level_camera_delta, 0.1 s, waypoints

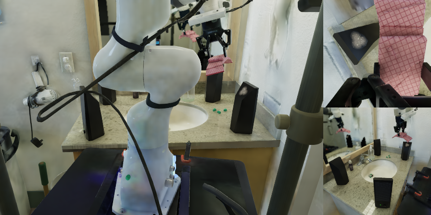R 228 211 996, 25 96 -11, -88 27 39, 60. Camera 526, 0 40 91, 100 0 0

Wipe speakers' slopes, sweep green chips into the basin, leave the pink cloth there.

R497502496501500501460
